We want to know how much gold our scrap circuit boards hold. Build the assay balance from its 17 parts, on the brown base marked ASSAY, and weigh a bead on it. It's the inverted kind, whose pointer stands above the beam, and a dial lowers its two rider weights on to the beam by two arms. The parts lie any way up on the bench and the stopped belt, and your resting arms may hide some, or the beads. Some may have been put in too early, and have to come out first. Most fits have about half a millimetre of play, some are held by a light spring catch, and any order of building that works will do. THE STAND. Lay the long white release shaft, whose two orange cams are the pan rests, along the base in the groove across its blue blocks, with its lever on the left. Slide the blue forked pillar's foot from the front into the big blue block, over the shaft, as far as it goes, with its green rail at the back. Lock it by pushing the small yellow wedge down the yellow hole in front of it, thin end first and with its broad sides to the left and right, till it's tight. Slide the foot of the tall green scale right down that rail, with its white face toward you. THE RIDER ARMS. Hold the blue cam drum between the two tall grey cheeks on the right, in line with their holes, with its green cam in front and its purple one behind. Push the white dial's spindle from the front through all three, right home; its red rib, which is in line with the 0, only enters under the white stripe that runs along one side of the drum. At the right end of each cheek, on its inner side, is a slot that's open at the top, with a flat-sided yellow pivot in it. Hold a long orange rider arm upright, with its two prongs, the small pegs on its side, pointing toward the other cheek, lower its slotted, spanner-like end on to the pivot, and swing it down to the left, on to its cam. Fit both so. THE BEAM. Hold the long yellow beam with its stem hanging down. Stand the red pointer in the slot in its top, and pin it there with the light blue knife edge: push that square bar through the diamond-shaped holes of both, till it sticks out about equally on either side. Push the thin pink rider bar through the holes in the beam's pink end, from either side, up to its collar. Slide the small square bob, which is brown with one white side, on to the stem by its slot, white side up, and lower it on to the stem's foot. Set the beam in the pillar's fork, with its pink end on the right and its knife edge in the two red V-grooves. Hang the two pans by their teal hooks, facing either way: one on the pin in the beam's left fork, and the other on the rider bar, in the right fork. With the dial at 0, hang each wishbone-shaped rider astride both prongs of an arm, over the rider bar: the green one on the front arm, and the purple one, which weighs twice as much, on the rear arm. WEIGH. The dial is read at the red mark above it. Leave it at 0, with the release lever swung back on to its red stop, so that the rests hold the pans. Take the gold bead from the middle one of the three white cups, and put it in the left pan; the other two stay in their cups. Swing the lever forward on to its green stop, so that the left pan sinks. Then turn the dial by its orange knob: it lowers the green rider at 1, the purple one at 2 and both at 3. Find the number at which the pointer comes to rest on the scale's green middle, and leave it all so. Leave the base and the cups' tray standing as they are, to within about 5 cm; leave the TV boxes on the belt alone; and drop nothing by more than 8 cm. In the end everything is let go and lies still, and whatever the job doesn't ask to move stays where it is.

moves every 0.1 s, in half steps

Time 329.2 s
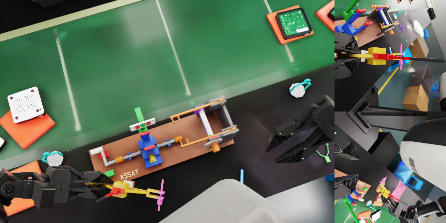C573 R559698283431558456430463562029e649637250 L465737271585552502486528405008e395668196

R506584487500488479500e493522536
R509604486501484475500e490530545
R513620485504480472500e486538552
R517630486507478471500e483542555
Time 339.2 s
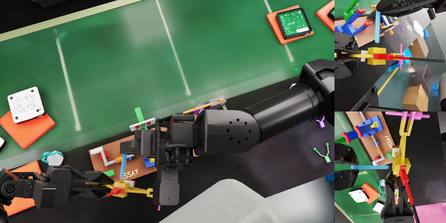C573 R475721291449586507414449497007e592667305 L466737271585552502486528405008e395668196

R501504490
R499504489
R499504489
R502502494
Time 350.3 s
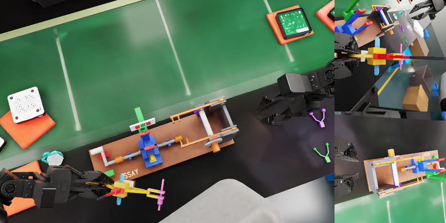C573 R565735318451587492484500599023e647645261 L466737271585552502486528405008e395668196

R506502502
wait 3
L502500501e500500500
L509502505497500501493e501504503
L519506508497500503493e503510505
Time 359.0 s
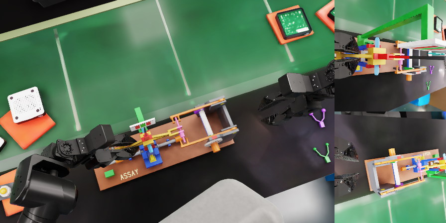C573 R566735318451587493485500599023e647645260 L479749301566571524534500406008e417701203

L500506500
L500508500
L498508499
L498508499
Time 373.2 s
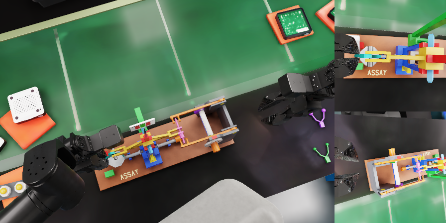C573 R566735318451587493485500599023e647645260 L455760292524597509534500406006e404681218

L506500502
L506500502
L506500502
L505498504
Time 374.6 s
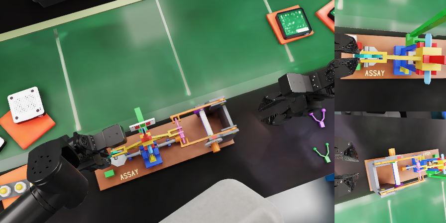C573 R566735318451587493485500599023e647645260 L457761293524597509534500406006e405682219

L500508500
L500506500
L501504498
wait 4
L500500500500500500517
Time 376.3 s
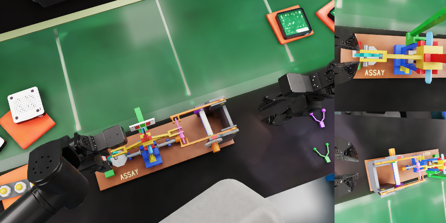C573 R566735318451587493485500599023e647645260 L457762293524597508534500406022e405682219

L492472500
L490462499
L487458500
L487458500
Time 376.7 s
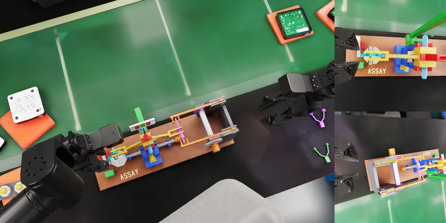C573 R566735318451587493485500599023e647645260 L455755292524597508534500406022e403679218

L491452501
L497444501
L499440504
L499442504
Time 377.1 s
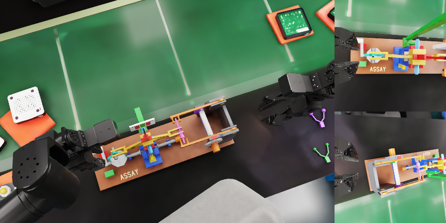C573 R566735318451587493485500599023e647645260 L455745292524597508534499406022e401675219

L499464504
L499486504
hold
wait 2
R506502508e499500504
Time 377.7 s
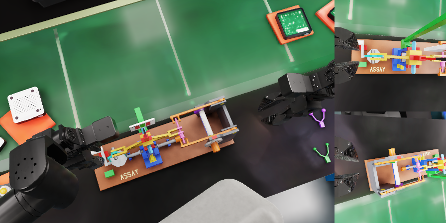C573 R566735318451587493485500599023e647645260 L455742292524597509534500406022e401674220

R522508530501502496500e496502511
R547518557502502492500e492504520
R569524576504502489500e489508528
R589530586502504486500e486512531
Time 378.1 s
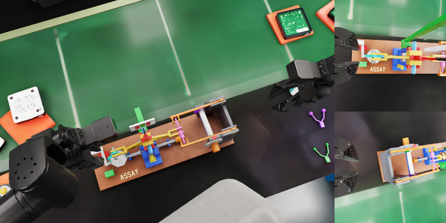C573 R575738328455589495486499599023e646646264 L455742292524597508534500406022e401674220

R599532585502504486500e484516533
R610536578501506484500e484520531
R612540564499506483500e483524528
R603538546496506484500e484528524
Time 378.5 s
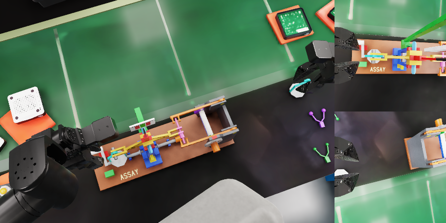C573 R599745345467594496488500599023e642650271 L455741292524597508534500406022e401674220

R592536528495506488500e486528519
R571530516494504492500e490522514
R544522505495504494500e493514508
R514510502e497506503
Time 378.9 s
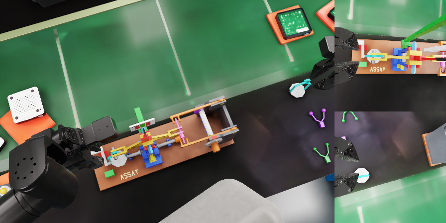C573 R612750348472596494492503600023e640654273 L455741292524597508534500406022e401674220

hold
hold
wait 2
R502506507501498498500e496506505
R514520523504496499500e486520517
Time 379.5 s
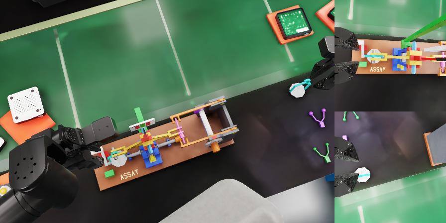C573 R612751349472596495491503600023e640654274 L455741292524597508534500406022e401674220

R524538537506494500500e475536526
R537554535503496497500e467546532
R535560523501496496500e463550531
R531556509501496496500e468544522
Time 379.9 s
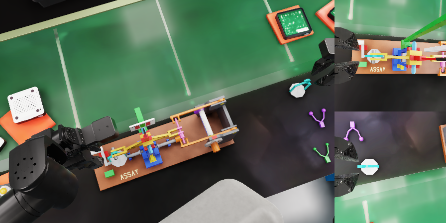C573 R618761355474597496485500599023e634663280 L455741292524597508534500406022e401674220

R521538500e479528512
R509516499e490512505
hold
hold
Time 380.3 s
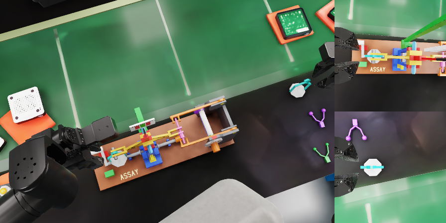C573 R620765355475597496485500599023e632666281 L455741292524597508534500406022e401674220

hold
hold
R498506499
R496512499
R496514499
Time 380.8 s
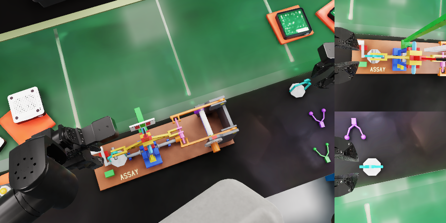C573 R620766355475597497485499599023e631667281 L455741292524597508534500406022e401674220

R497514497
R499512497
R499510497
R498510499
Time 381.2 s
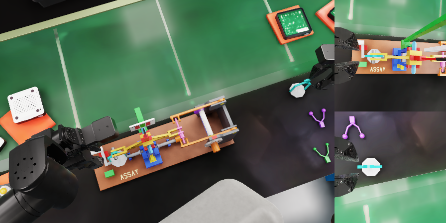C573 R619768355475597497485500599023e630668282 L455741292524597508534500406022e401674220

R498510499
R499510497
R499510497
R499510497
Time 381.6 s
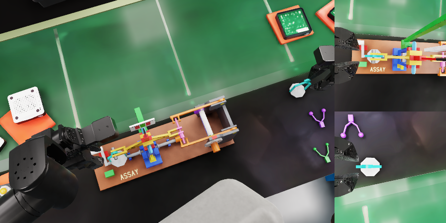C573 R619770355475597497485500599023e629669282 L455741292524597508534500406022e401674220

R499510497
R499510497
R499506497
R499506497
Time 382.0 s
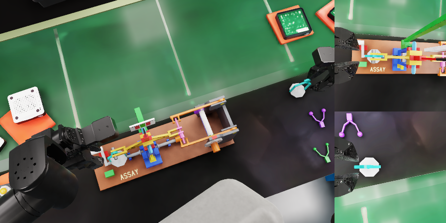C573 R618771355475597497485500599023e629670282 L455741292524597508534500406022e401674220

R498508499
R499508497
hold
hold
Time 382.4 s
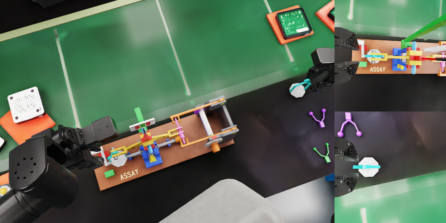C573 R618772355475597497485500599023e628671283 L455741292524597508534500406022e401674220

hold
hold
R502500501498500499477
R502500501500500500477
R497498503500500500485
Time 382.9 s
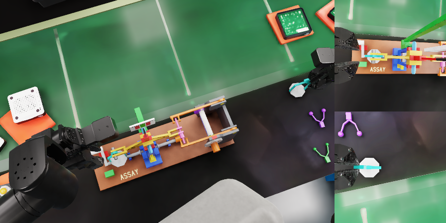C573 R618773355475597496485500599006e628671283 L455741292524597508534500406022e401674220

R500498500500500500495
R502498501500500500495
R500498500500500500495
R500492500
R500484500
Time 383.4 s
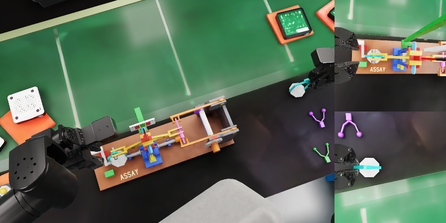C573 R618772355475597496485500599006e629670282 L455741292524597508534500406022e401674220

R502470501
R499460502
R499472504
R497490503
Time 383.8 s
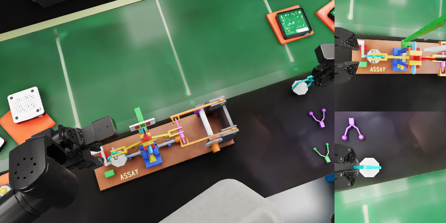C573 R618766355475597496485500599006e632667281 L455741292524597508534500406022e401674220

hold
hold
R491498503e497500503
R464492514501500504495e496500505
R429484526503500509495e493498510
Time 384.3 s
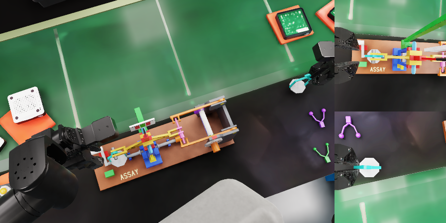C573 R614765357473596497486499599006e631667282 L455741292524597508534500406022e401674220

R393476534507498513495e490496514
R364468535506498514495e486494517
R340458530505498516495e483492522
R322446520505496516495e480488525
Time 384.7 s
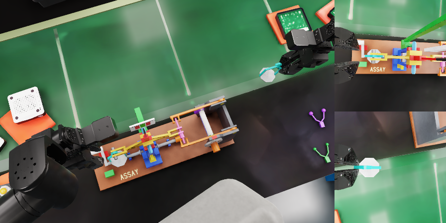C573 R591760363465594500487495599006e629666285 L455741292524597508534500406022e401674220

R315436503504494516495e479484527
R312432484500492513495e476482530
R321430462499490510495e474480530
R332428440498488506495e477476528
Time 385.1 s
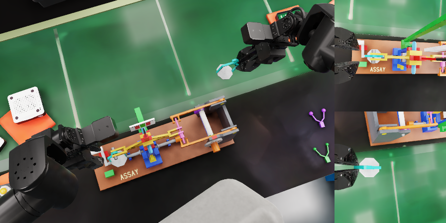C573 R550745358457590499485494599006e624661291 L455741292524597508534500406022e401674220

R357434422497486501495e477470528
R376440405499484497495e477468526
R409450396499486491495e478468523
R432456393499484489495e479468521
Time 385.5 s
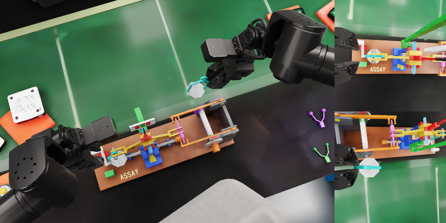C573 R528734339461592493476497597006e619655296 L455741292524597508534500406022e401674220

R456466398500484485495e480468519
R478476407501486484495e480468517
R493482420503486484495e486472512
R504486439504490487495e491476508
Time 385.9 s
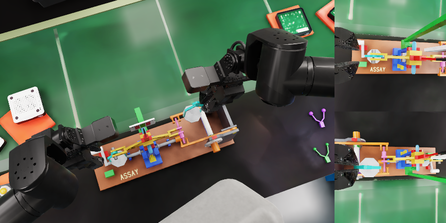C573 R525730321473596491468500595006e616649299 L455741292524597508534500406022e401674220

R506490454503492490495e494482505
R506494475502494494495e497490503
R501498490e497496501
hold
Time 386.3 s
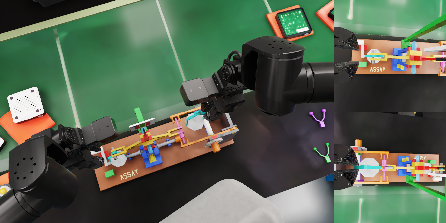C573 R526729317476597491465500594006e615647299 L455741292524597508534500406022e401674220

hold
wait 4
R500512500
R500524500
R501532498
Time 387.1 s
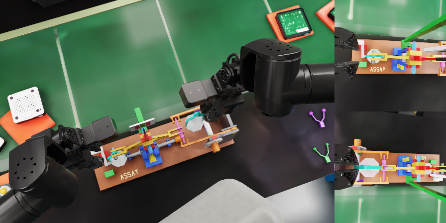C573 R526732316476597491465500594006e615648299 L455741292524597508534500406022e401674220

R502532501
R502532501
R502530501
R501530498
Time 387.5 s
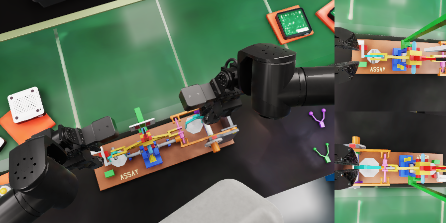C573 R526738317476597491465500594006e614651299 L455741292524597508534500406022e401674220

R500532500
R502532501
R503532499
R503532499
